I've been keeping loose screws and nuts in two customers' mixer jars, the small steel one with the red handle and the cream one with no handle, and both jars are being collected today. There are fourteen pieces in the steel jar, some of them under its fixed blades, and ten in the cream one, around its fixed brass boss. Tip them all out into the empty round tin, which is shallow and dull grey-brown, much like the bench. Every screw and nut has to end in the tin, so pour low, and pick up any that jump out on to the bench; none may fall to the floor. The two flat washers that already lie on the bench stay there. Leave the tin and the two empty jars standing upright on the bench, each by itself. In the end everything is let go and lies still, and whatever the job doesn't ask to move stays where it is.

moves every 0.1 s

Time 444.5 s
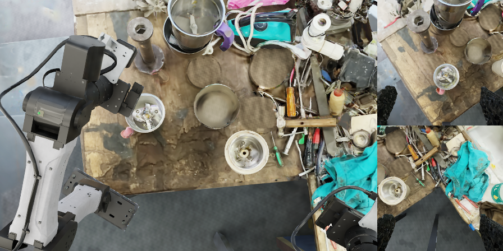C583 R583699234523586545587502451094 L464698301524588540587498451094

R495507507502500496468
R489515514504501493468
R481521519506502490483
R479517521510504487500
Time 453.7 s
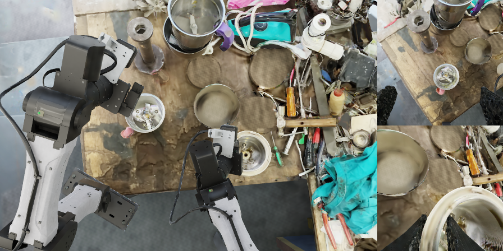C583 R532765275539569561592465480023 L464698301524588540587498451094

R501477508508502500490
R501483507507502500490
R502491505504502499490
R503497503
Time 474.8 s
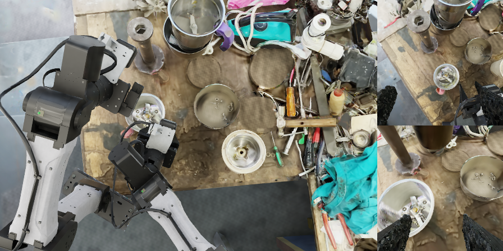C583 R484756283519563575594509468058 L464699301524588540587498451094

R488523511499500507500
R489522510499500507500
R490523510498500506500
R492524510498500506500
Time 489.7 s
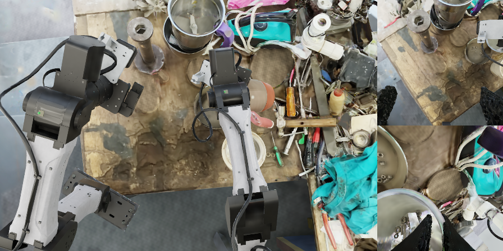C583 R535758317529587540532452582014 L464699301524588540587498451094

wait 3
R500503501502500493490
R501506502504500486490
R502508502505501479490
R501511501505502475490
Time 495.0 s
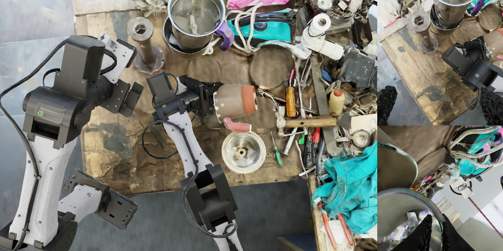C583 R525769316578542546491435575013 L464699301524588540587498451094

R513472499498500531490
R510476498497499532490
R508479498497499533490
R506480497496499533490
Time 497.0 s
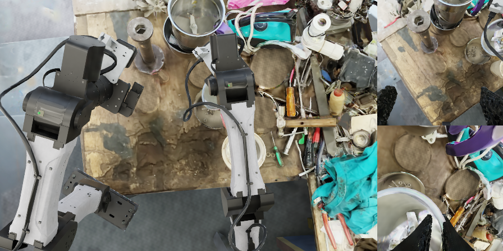C583 R527744317513592536578468554013 L464699301524588540587498451094

R462482510514516530490
R461481499514518531490
R457465498518519532490
R454454501524520532490
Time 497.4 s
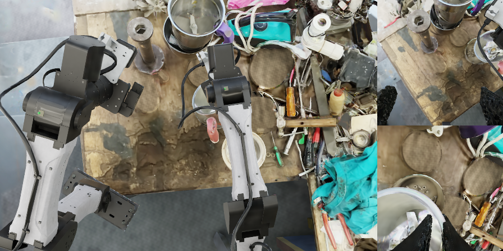C583 R524752311508594533591480536013 L464699301524588540587498451094

R453453503525520531490
R454460500524520530490
R455468499523520530490
R455473498523520530490
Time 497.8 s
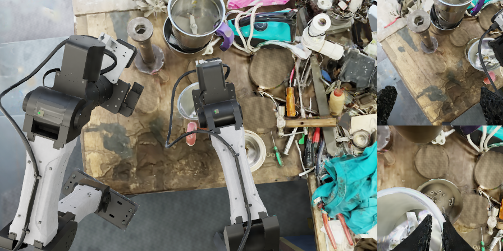C583 R517751305504590543599490513013 L464699301524588540587498451094

R455474498524520529490
R453472501525521529490
R452470503526521528490
R450473507527522528490
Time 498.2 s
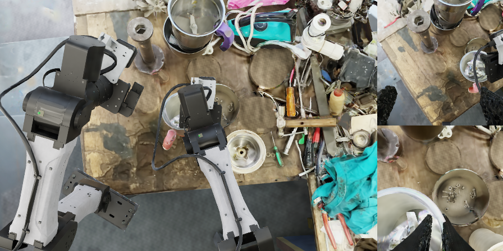C583 R507756298503586551600502492013 L464699301524588540587498451094

R449477508527523527490
R446477513527523526490
R444474518527523526490
R454469522525518524490
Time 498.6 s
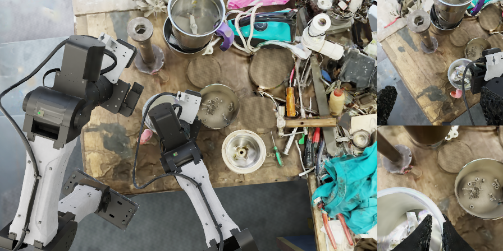C583 R494758296506577563595515473013 L464699301524588540587498451094

R455479525522514522490
R456492525518511520490
R456499524515508518490
R460505520512502516490
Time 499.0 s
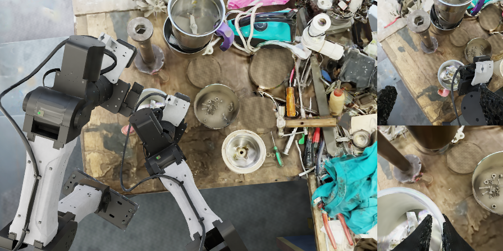C583 R487764298510572568591521464013 L464699301524588540587498451094

R466506517511497515490
R473496518511497515490
R479498515510497514490
R482504510507497512490
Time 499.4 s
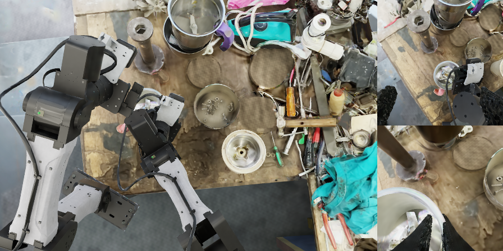C583 R484768300508571570591524465013 L464699301524588540587498451094

R483506508506497511490
R484507507505497511490
R484504507506497511490
R483502507506497512490
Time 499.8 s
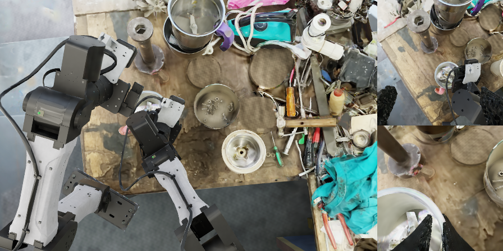C583 R484774299509572569591523465013 L464699301524588540587498451094

R483501507506497511490
R484501505505497510490
R485501504503497510490
R486502502503496509490
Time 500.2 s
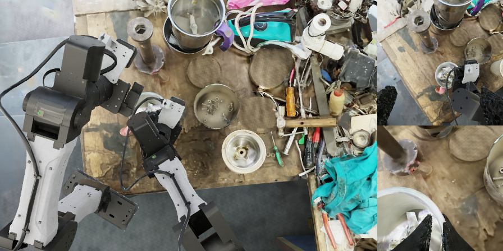C583 R485776299509572569591522465013 L464699301524588540587498451094

R486504501502496509490
R487507499501496508490
R487508499501496508540
R487508499501496508540
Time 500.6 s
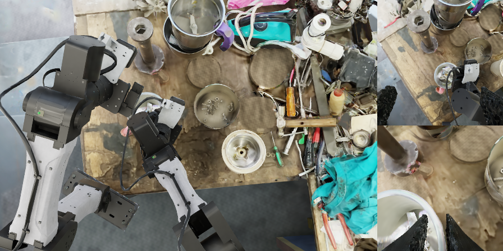C583 R484776299509571570591523465037 L464699301524588540587498451094

R488507498500496508540
R489507496499496507512
R489500489499496507506
R488490483499496507500
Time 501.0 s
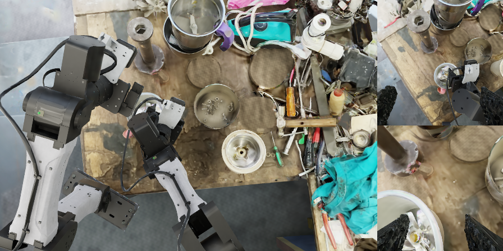C583 R485777298509572569591523465063 L464699301524588540587498451094

R486471472499496507500
R482448466501496508500
R492432464501498507500
R506431465500499504500
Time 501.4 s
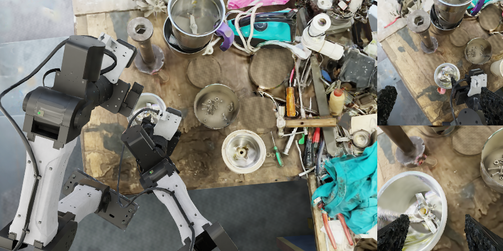C583 R482766289505572570591525468063 L464699301524588540587498451094

R527453471497501501500
R538475475494502498500
R541489479493501497500
R532494486494501498500
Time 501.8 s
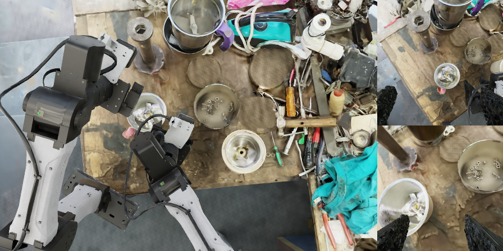C583 R492757283510573567590521463063 L464699301524588540587498451094

R526490489496499499500
R519487492498497501500
R519487492499497501500
R517488493499497502500
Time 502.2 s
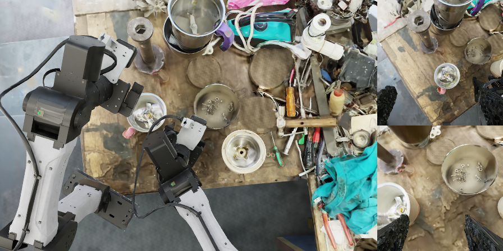C583 R499756282514575565590517461063 L464699301524588540587498451094

R512489493499497502500
R509490494499496503500
R507491494499496503500
R507490494499496503500
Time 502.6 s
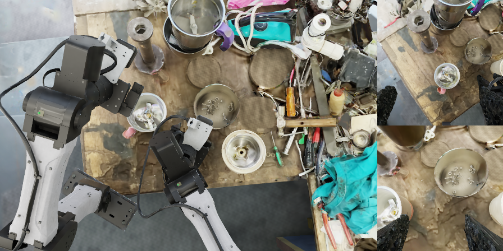C583 R503755282516575565590515460063 L464699301524588540587498451094

R506490494499496504500
R505491494499496504500
R502491494499496505500
R499493494499496505500
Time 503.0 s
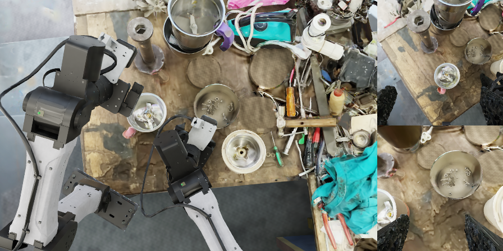C583 R506755282517575564590514459063 L464699301524588540587498451094

R497493494499495505500
R497493494499495505500
R497493494499496505500
R496493494500496506500
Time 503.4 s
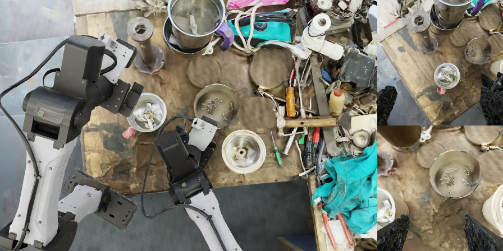C583 R506754281517575564591514460063 L464699301524588540587498451094

R496493496500496505500
R495496498500497504500
R495500500499498503500
R497502500
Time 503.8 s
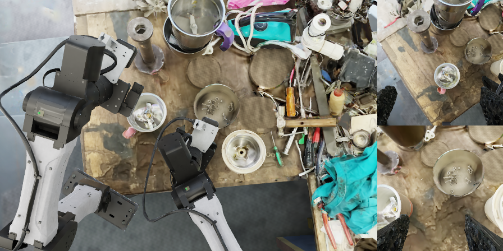C583 R505752280512576564591517462063 L464699301524588540587498451094

R498501500
hold
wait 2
R509494496
R518488490499501499500
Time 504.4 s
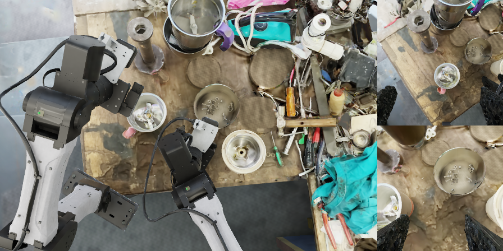C583 R506752280512576564591518462063 L464699301524588540587498452094

R534478481498501499500
R544469473497501498500
R549466468495501498500
R548469466493500497500
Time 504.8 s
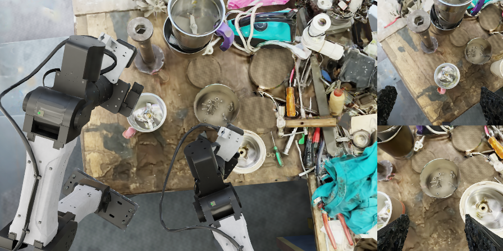C583 R520740274514576564589518459063 L464699301524588540587498452094

R547474463491499497531
R546477462490498496531
R545474463491498497517
R544470465492497497500
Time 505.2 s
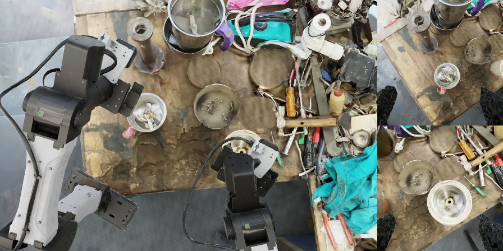C583 R537732263518579558588513454093 L464699301524588540587498452094

R543465467493497498500
R542463468494497498500
R541463468494496499500
R540465467493495499500
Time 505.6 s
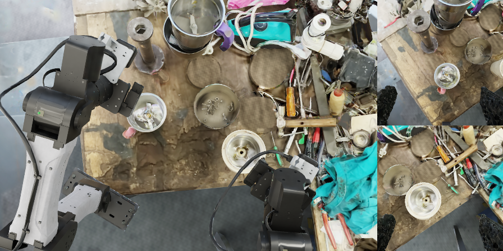C583 R555720253523581553586509450093 L464699301524588540587498452094

R539466468493495499500
R537466468493494499500
R536466468493494500500
R537467469493494500500
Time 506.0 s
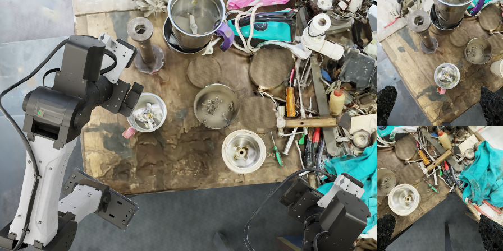C583 R572707242527583550584505446093 L464699301524588540587498452094

R537471472492493501500
R537475473491493502500
R520486484493492503500
R503496494496491503500
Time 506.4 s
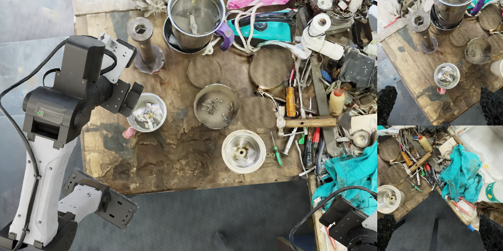C583 R586699234529585544584500445093 L464699301524588540587498452094

R491504501497491504500
R492503504499493503500
R495501506500495502500
R496500506500496502500
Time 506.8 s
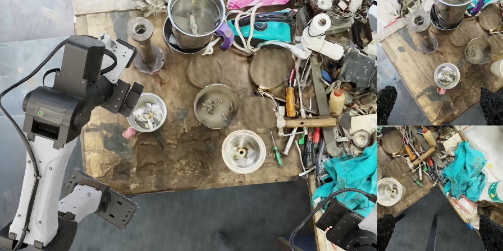C583 R584699233525586544586500450093 L464699301524588540587498452094

R498500505
R499499505
R500499504
R500499502
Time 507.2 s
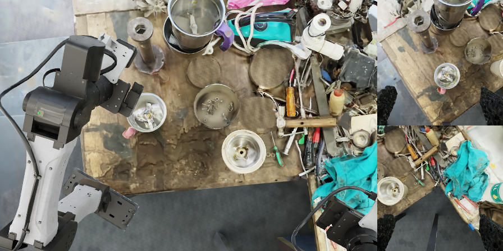C583 R584700234523587544587501451093 L464699301524588540587498452094

hold
hold
hold
hold
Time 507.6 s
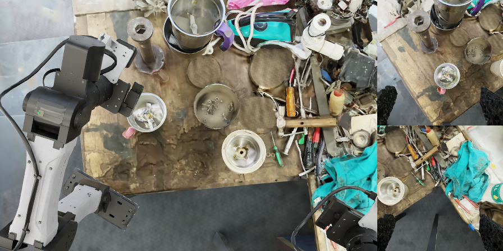C583 R583700234523587544587501451093 L464699301524588540587498452094

hold
hold
hold
hold
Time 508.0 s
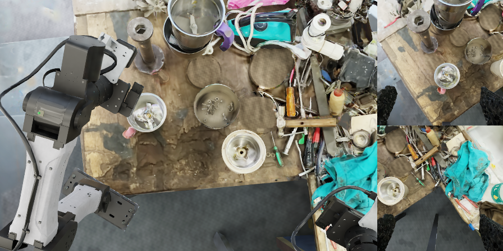C583 R583700234523587544587501451093 L464699301524588540587498452094

hold
hold
hold
hold
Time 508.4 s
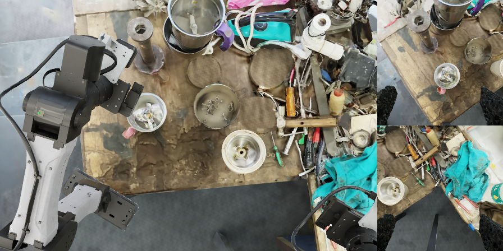C583 R583700234523587544587501451093 L464699301524588540587498452094

done
